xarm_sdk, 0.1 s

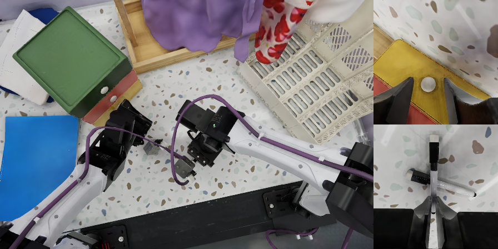R 210 -83 30, -15 19 -97, 79 62 0, 8. L 362 145 41, 63 -20 -75, -48 66 -57, 46. Camera 147 -4 758, 18 -3 -98, -21 -98 0
right.set_servo_cartesian([209.6, -82.5, 30.0, -179.9, -13.8, 128.1])
right.set_gripper_position(78)
left.set_servo_cartesian([361.5, 144.8, 41.1, -142.7, 18.5, -130.2])
left.set_gripper_position(447)

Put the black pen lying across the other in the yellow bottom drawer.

right.set_servo_cartesian([209.5, -82.7, 30.2, -180.0, -13.8, 128.1])
right.set_gripper_position(0)
left.set_servo_cartesian([362.5, 141.6, 44.0, -142.3, 18.6, -130.5])
left.set_gripper_position(440)
